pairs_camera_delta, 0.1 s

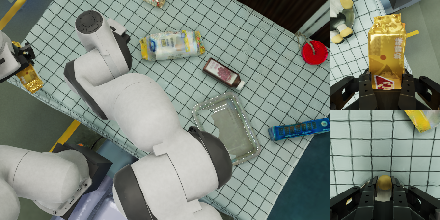R -190 -162 1069, 0 17 99, 82 57 -9, 22. L -446 -135 953, -1 18 98, -82 56 -10, 42. Camera 1087, 0 -17 -99

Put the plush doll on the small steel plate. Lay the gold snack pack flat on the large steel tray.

R: position x=+0 y=-1 z=+0 rotation rx=+0.2 ry=+0.0 rz=+0.0 grip=-16 | L: position x=+0 y=+0 z=+0 rotation rx=+0.0 ry=+0.0 rz=+0.1 grip=-39
